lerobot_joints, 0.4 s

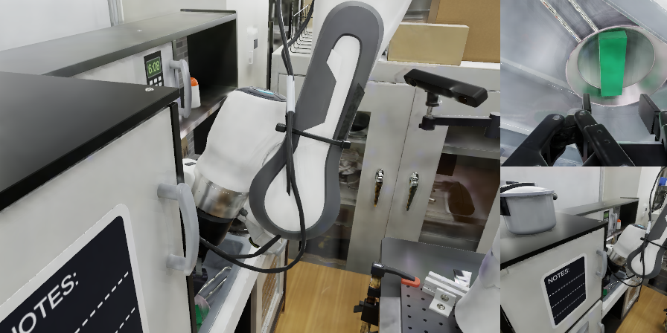R joints -18 19 31 -149 3 188 -28, 516 142 5, 36 21 -91, -53 85 -1, 51. Camera 256 541 464, 28 -84 -46, -95 -31 0
{"j1.pos": -18.4, "j2.pos": 19.0, "j3.pos": 30.8, "j4.pos": -148.8, "j5.pos": 3.3, "j6.pos": 187.9, "j7.pos": -27.5, "grip.pos": 58}

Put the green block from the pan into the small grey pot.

{"j1.pos": -18.5, "j2.pos": 20.8, "j3.pos": 30.9, "j4.pos": -147.1, "j5.pos": 1.6, "j6.pos": 188.4, "j7.pos": -27.3, "grip.pos": 58}
